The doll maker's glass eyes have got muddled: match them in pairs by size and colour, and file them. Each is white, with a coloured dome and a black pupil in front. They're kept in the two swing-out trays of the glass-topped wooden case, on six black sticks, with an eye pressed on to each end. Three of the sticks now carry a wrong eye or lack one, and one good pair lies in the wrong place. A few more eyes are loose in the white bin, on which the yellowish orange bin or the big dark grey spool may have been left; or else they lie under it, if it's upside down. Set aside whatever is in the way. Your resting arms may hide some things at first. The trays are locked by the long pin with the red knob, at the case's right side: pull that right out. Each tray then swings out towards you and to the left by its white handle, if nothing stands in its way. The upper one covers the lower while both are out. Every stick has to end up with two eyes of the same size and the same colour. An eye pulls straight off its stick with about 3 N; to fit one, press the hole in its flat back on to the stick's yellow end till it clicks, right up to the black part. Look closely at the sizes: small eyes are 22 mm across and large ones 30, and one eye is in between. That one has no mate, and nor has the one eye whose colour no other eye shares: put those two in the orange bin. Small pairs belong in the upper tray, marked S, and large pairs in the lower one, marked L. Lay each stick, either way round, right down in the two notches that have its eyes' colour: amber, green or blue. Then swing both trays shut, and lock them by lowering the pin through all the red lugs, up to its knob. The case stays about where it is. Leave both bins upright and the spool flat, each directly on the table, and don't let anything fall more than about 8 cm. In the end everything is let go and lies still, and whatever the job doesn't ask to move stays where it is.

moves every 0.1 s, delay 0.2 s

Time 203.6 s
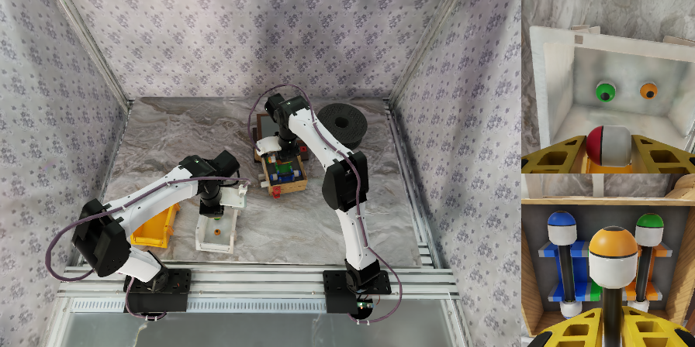C561 R518704382497600502478497598010 L461706336502600505506505400025

R504493461505488507491 L465490483495475500490
R499495476506491507491 L472492483495479500490
R501505478505493505491 L474494483495480499490
R503513476504493504491 L475494483495481499490
R506515472502493503491 L475494483496481499490
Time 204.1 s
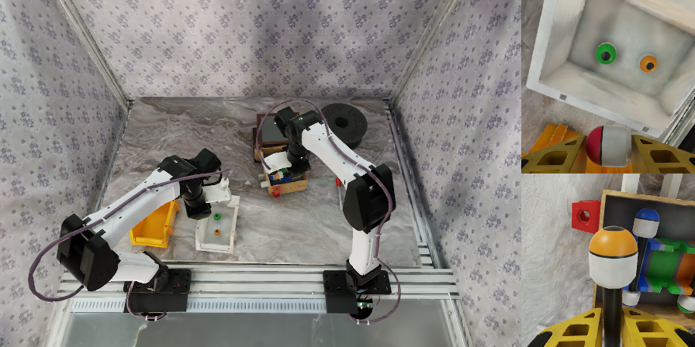C561 R523702364494600501468497595010 L451703334500600504533504406025

R506512472503494504491 L476493484496482498490
R506512473504494505491 L476494483496482498490
R508515470503494504491 L476495484496481499490
R503511481503495503491 L483496484495486499490
R503512482502496503491 L483497484495487499490
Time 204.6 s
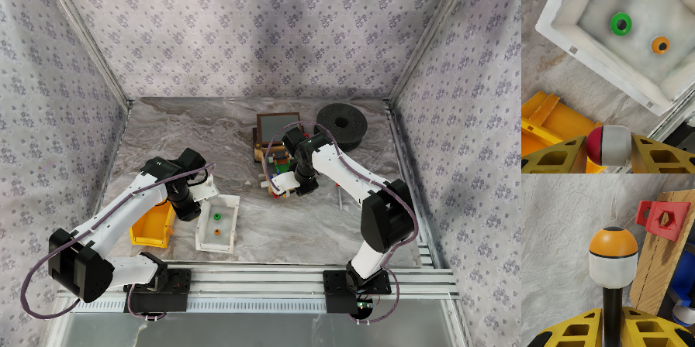C561 R530710349493600500462498592010 L442702332500600504554504416025

R505515479502496503491 L481497485496486498490
R510519469501495503491 L478497484496483498490
R506513476501496503491 L484496485497487498490
R505514479502496503491 L484497484497486498490
R506517479502496503491 L482498484496485498490
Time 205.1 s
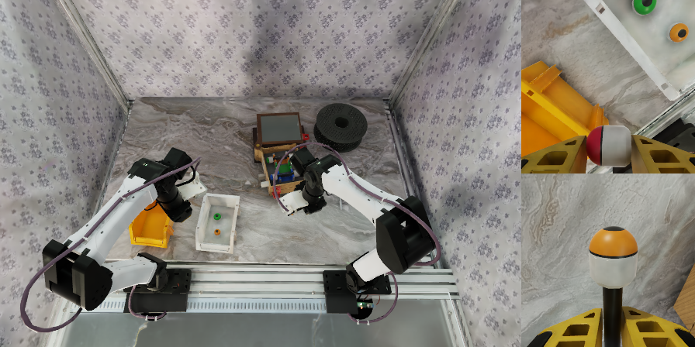C561 R535716337492600499458498591010 L435701331499600503568503426025

R510522473502496502491 L479498484496482498490
R509527476498497500491 L476498483496480498490
R506533483496498499491 L474499482496478498490
R501526492496498499491 L481499483497483498490
R499518497497499499491 L481501483496482498490
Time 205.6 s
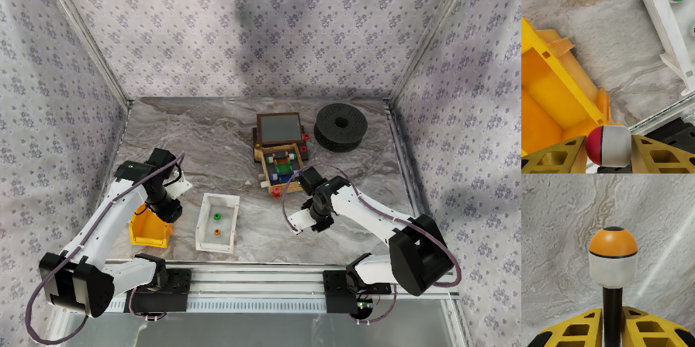C561 R539724327492600498456498590010 L427701329498600502582503444025

R497509501 L478503483495480498490
R495514503500499501491 L472504483495475497490
R495522504501499501491 L472503483495475497490
R498525499499499500491 L473504490500477497490
R500523496497499499491 L474506498504479498490
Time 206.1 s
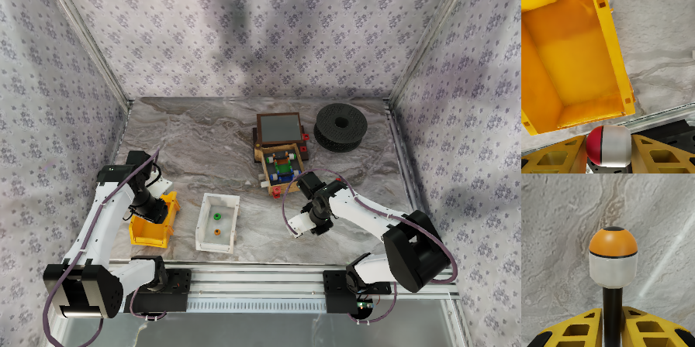C561 R539728328491600498455498589010 L415702327498600499595502469025

R499515497497499499491 L485514498503486498490
R499511498 L494520499502492498490
R499508497 L500516499502496498490
R500507496 L500508501503497498490
R500507496 L500501504504498498490
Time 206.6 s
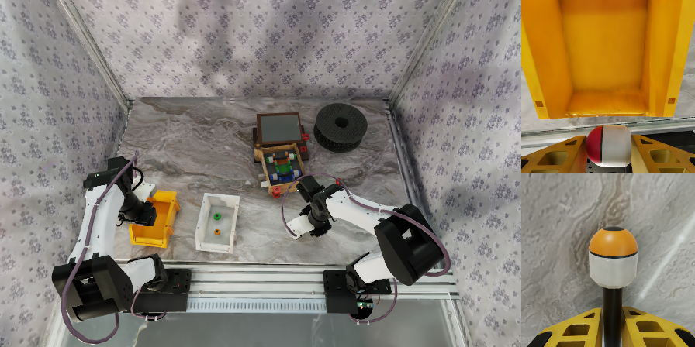C561 R539733327491600497455499589010 L409708325499600496599501486025

R500507495497499499491 L500499503504498498490
R500506496498499499520 L501499501503498498490
R500504497499499499520 L501499501502498498490
R500501499500500500517 L502499500502499498490
L502499500
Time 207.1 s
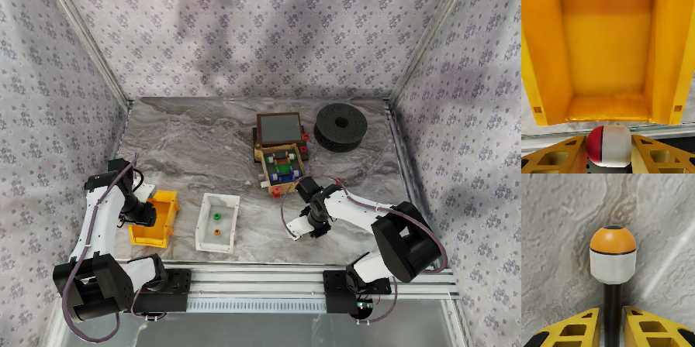C561 R539734327492600495455500589028 L408709326499600498599501488025

hold
hold
hold
hold
hold
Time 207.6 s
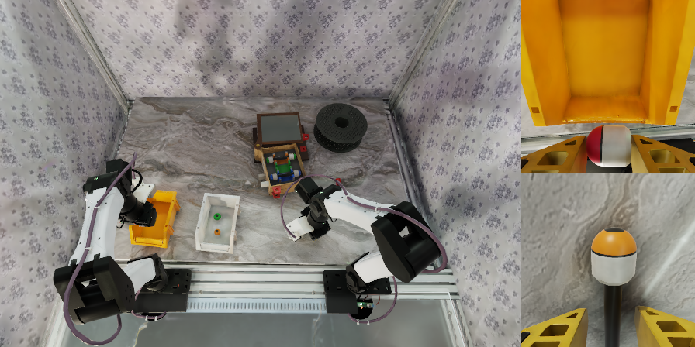C561 R539734326492600495454501589029 L409708326500600500599500489025

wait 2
R503488499499500499500
R505475498
R507465498498501499500
R506457500
R508456508502504497500
R509457514503507495500
R509466513503507494500
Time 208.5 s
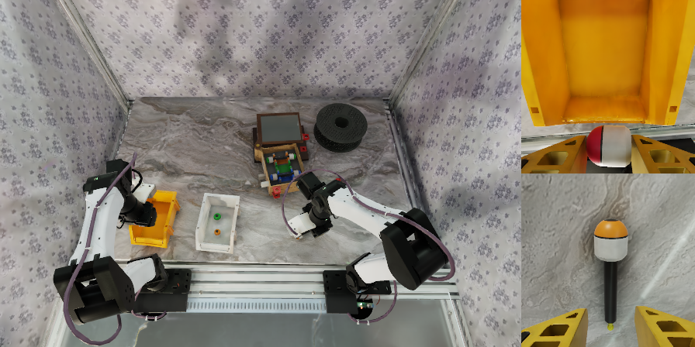C561 R539725327492600496455500589029 L409708326500600500599500489025

R507471522503508494493
R504476528503510494493
R501477535503511494500
R497480539504511494500
R497481539504510495500
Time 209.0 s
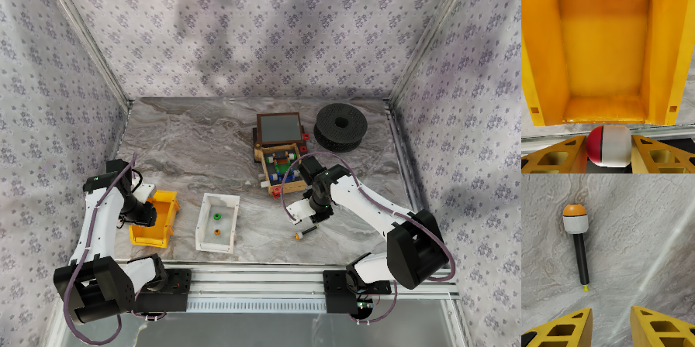C561 R537715337493600501461496592023 L409708326500600500599500489025

R495481541505510495500
R500485529504509496500
R499488529503508496500
R498489531503508495500
R493488540504509496500
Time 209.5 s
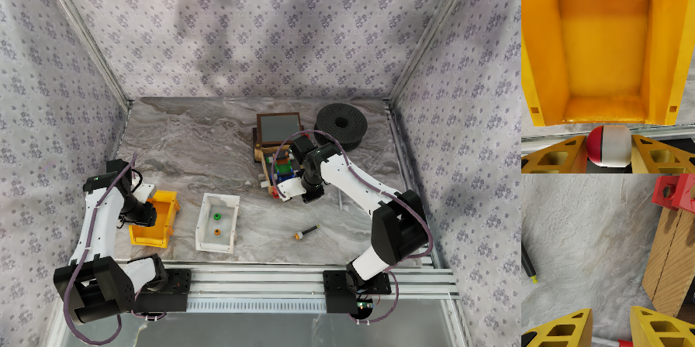C561 R533710350494600506467492594023 L409708326500600500599500489025

R491488543504509496500
R491489542503509496500
R492490540502508496500
R491492539502508496500
R491493538501507497500
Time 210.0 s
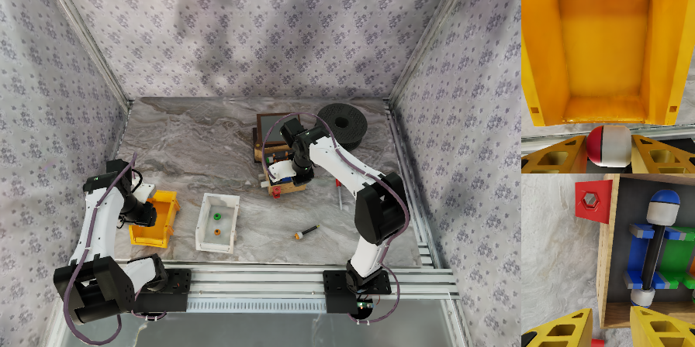C561 R525707367494599510473488595023 L409708326500600500599500489025

R492494535501507497500
R493496534502506497500
R495498530502506497500
R496499527502505497500
R499499521501505497500
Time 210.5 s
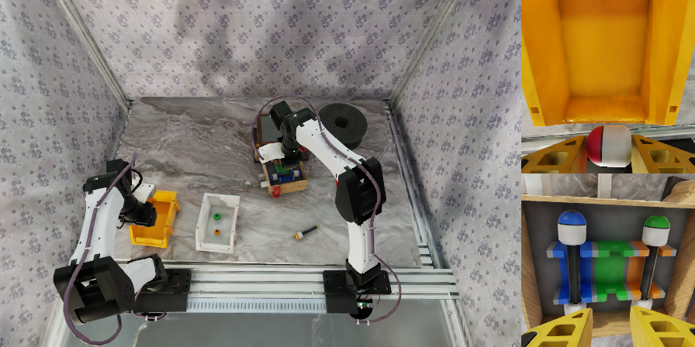C561 R518705381493599513476485596023 L409708326500600500599500489025

R503504515501504497500
R505508510501504497500
R506511508501504497500
R506512509501504497500
R506515510501504497500
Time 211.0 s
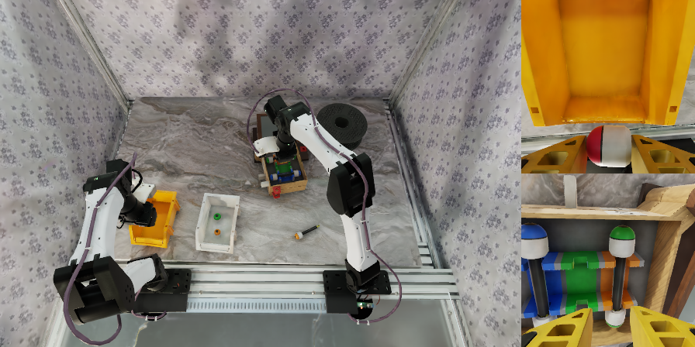C561 R516706385493599514476485596023 L409708326500600500599500489025

R505515511502504497500
R505515511502504498500
R504514511503504498500
R505511511503504498500
R505508511502504498500
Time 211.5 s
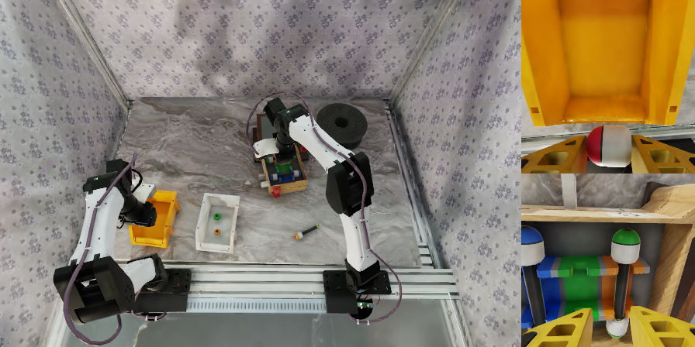C561 R515710386494599513476485596023 L409708326500600500599500489025

R505506510502504498500
R506505510502504498500
R506504510503504498500
R506503510503504498500
R505503508502503498500
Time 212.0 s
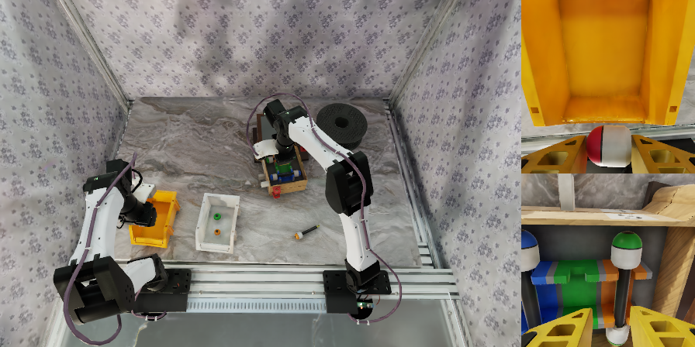C561 R515711386494599514477485596023 L409708326500600500599500489025

R504503505501502498500
R501501503
R500498502
R499496502
R498496502
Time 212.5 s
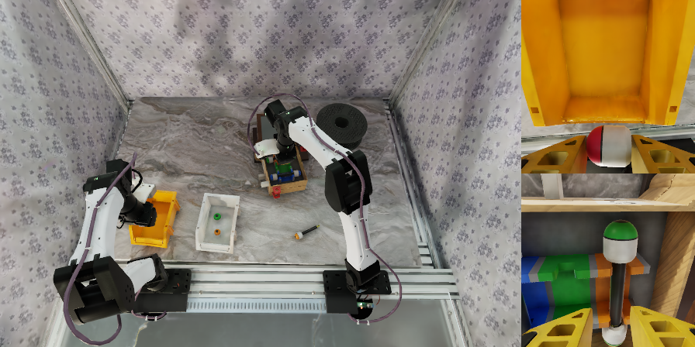C561 R517713388497599515479485597023 L409708326500600500599500489025

R498496501
R499497501
hold
hold
R499502502501501501500 L497503506502500500490
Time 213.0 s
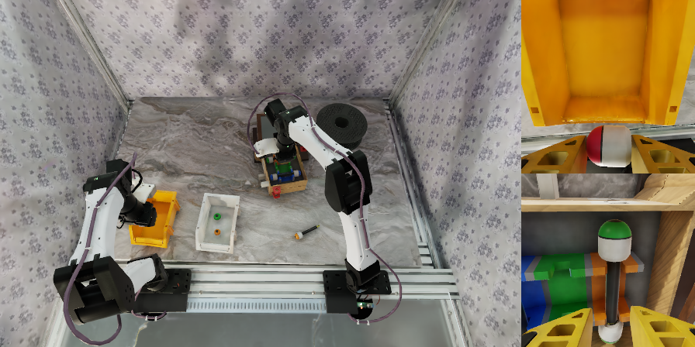C561 R517712389496599516479484596023 L409708326500600500599500489025

R499506505501502501500 L494506512504501500490
R500511504 L494515513504501501490
R502515502 L496523513505501501490
R503515500 L498527511504501500490
R503514498 L498528511505501501490
R503510498 L498527513505501501490
R502510497 L498528513506501501490
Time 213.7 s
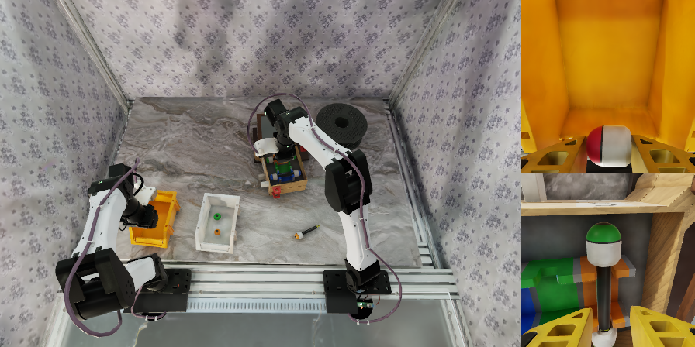C561 R516714390495598518481481596023 L408717326500600499599500490025

R503510496497501499500 L498528512505501501490
R503510496497501499500 L498528512505501501490
R503509496497501499500 L500524508504501500490
R502506497 L501522505502501500490
R501502498 L501513505
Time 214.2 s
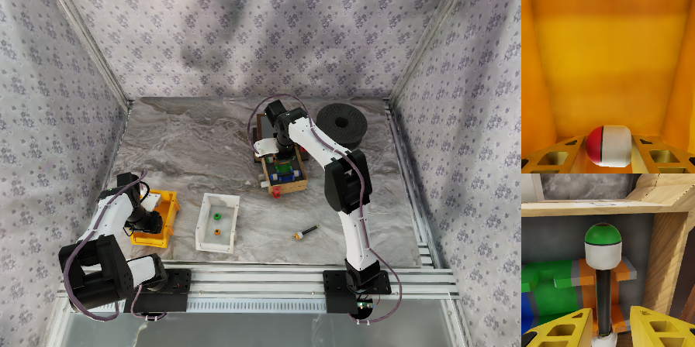C561 R517715390496598517481483597023 L408729326500600499599500489025

L500507507
L500501508504501500514
L500500507503501500509
L501501505502501500506
L501501504
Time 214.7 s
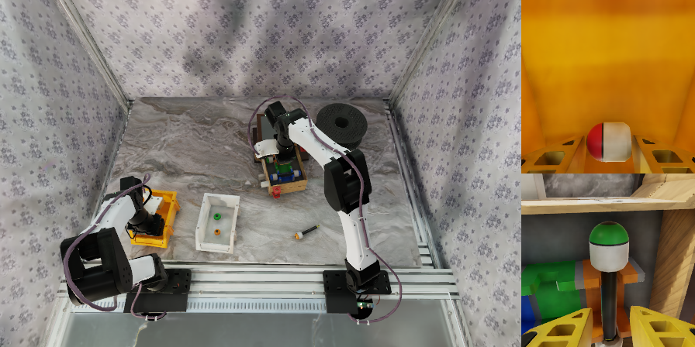C561 R517716390496599516482483597023 L408732326500600499599500489035

L501500504
L501500502
hold
hold
hold
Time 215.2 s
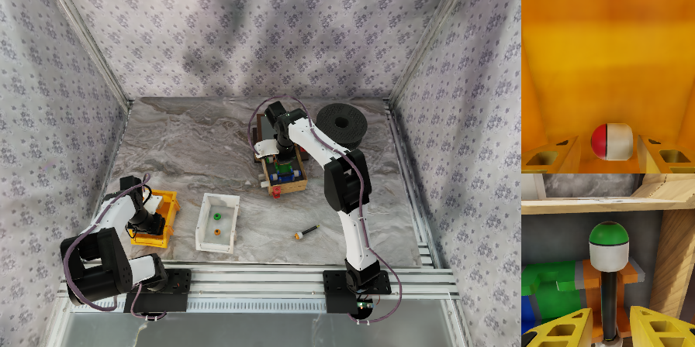C561 R517716390496599516482483597023 L407732327500600501599500489034

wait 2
L502486497
L503471494498500499500
L503470494
L502466496
L503469492
L503466490
L502464492
L503463492
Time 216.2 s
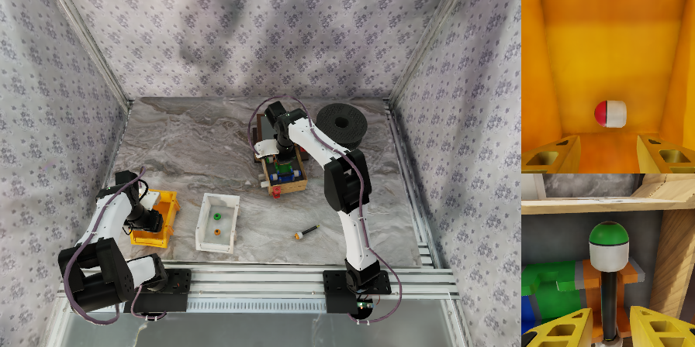C561 R517716390496599516482483597023 L408722327500600501599500489034

L503464490
L503464491499501499500
L502465492
L513471496501509499500
L523477500501517499500
